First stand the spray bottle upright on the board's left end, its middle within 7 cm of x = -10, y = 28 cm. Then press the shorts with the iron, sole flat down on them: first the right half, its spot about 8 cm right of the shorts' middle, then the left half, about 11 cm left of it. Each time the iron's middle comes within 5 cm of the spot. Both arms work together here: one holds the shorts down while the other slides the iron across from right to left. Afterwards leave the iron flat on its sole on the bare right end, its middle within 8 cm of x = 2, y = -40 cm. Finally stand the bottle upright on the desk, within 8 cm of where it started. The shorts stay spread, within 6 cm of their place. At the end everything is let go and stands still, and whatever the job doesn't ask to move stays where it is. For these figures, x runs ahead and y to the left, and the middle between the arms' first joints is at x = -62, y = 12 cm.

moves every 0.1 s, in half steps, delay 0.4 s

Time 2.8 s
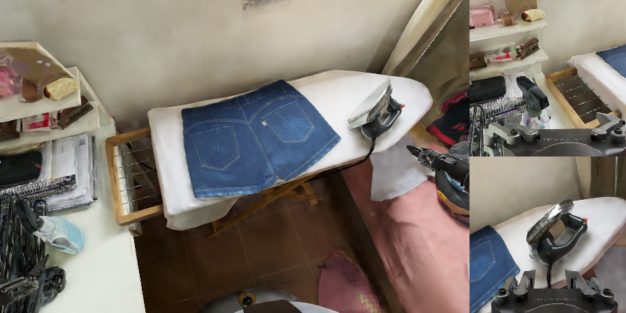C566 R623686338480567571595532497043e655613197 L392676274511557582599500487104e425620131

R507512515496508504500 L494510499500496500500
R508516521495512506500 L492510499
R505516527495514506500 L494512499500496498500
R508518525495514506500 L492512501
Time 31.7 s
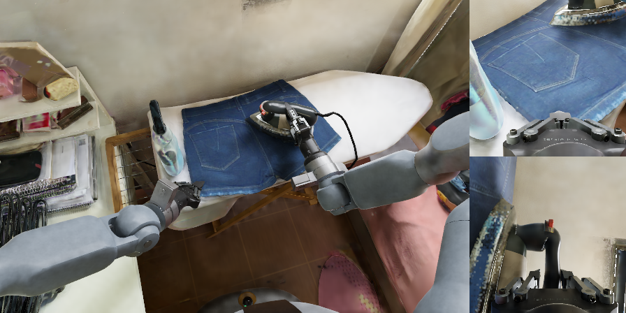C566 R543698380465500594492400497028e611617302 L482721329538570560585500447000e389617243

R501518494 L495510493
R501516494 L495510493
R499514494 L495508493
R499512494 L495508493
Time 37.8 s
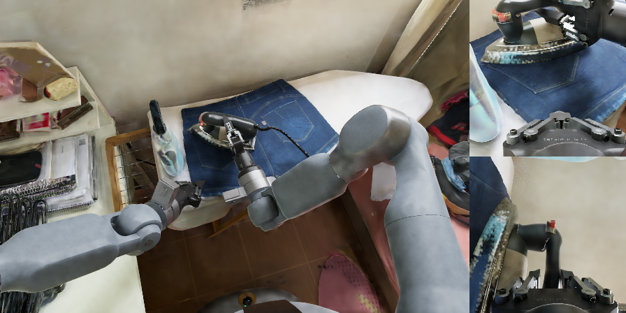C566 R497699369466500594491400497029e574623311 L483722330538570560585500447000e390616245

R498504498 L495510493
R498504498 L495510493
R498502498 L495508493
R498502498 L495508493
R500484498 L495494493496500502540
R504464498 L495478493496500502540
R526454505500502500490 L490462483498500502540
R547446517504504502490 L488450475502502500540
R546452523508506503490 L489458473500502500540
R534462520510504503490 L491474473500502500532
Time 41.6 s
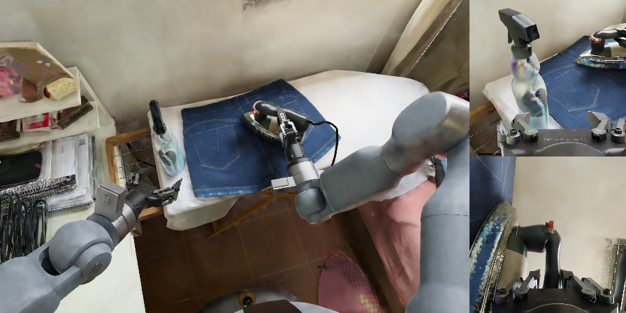C566 R537697376478504598490401501028e594612309 L462686322530563572592501461082e382613202

R532470519510504501490e529498491 L489476507504496498500
R532470519510504503490e533500489 L489474507504494498500
R534474521508506503490 L487474507504494498500
R532474521508504503490 L489474507506496499500
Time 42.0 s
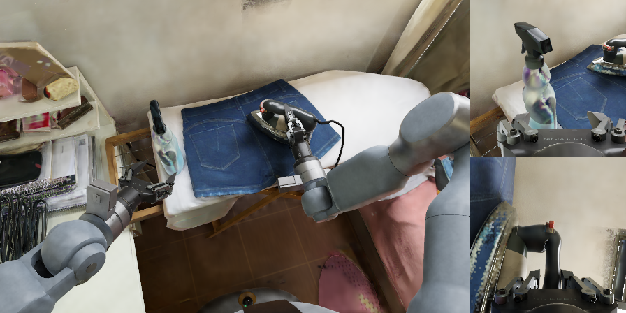C566 R543697377481504598490401502028e597612308 L458681324527560575594500465082e382613198

R528472519508502503490 L487476507504496498500
R532472519508504501490 L489478507504496498500
R534470521508504501490e531498487 L491480507504496498500
R534468521510504503490e536500485 L493482505504496498500
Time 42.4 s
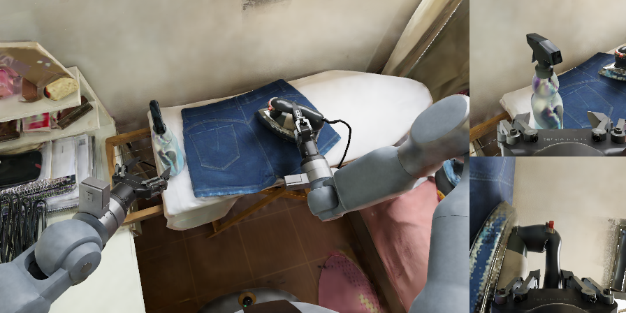C566 R549697379483503598490401501028e601612306 L456677326525557578595500469082e382614196

R538468522510506503490 L493480505
R528472519508504503490 L494482503502496498500
R528472519508502503490 L496490502
R532470519510504501490 L502496500
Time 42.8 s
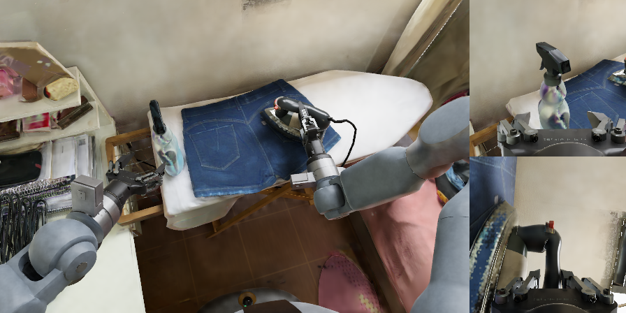C566 R554697380484503599489401502028e604612305 L453673327523555580596500472082e382615194

R538468522510504501490e532500485 L502496500
R536468522510504501490e536500483 L502498498
R534472520508506503490 L504498498
R530472519508504503490 L504498498
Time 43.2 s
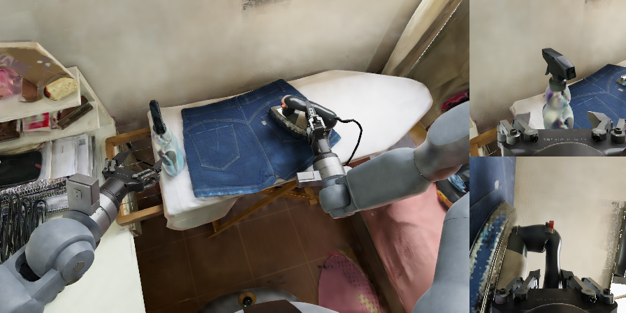C566 R559697381486503599490401502028e608612303 L452671328522554581597499475082e382615193

R528470519508504503490
R534470520510504501490
R538470522510504501490e530500483
R534470521510504501490e532502481
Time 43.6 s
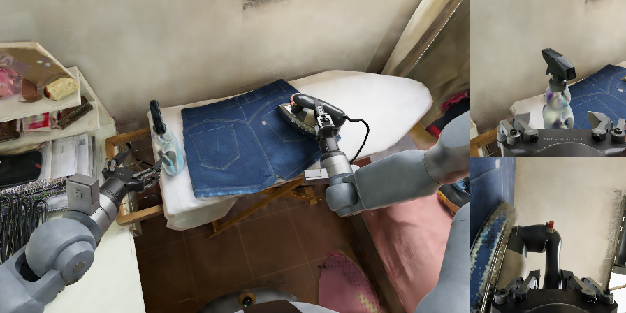C566 R566697382489503599490401501028e613613301 L452670328522554581597499475082e382615193

R536472520508506501490
R532470519508504501490
R532468519508504503490
R536468522510504503490
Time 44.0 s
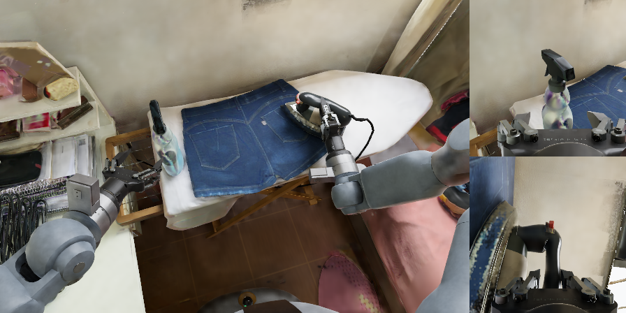C566 R571697384490502600490401501028e616613300 L452670328522554581597499475082e382615193

R532468519510504501490e526500482
R534470520510504501490e528502481
R536472518508504501490
R536470520508504501490
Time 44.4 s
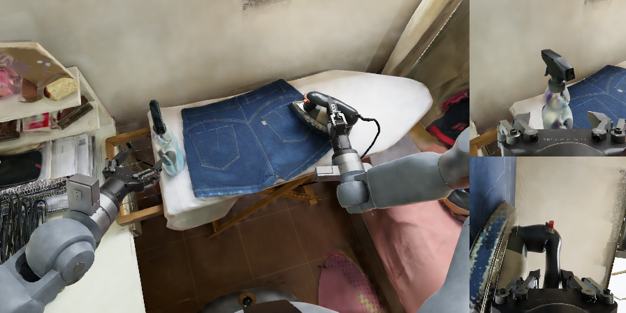C566 R577698385493502600490401502028e619613298 L452670328522554581597499475082e382615193

R534468520510504501490
R534468521510504501490
R534470520508504501490e524500482
R536472518508504501490e526500480
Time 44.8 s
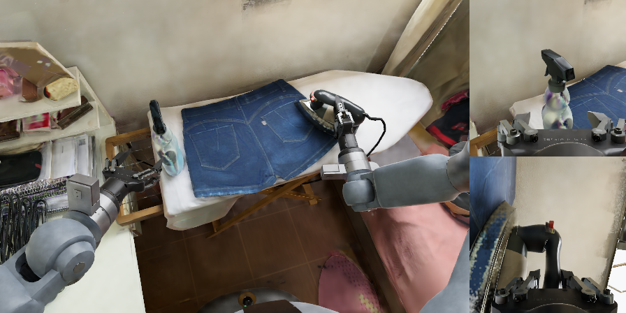C566 R582698386495502600490401502028e623614295 L452670328522554581597499475082e382615193

R540468518510504501490
R536468520510504501490
R532470519508504501490
R534472518508504501490
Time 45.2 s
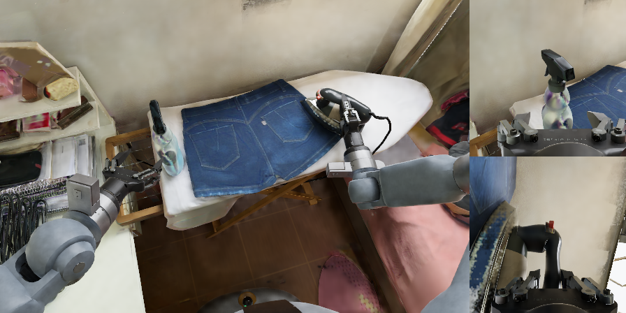C566 R587698387496502600489401502028e625614294 L452670328522554581597499475082e382615193

R534470518508504501490
R532468519510504501490
R528468517510504501490e518502484
R526468517510504501490e520502484
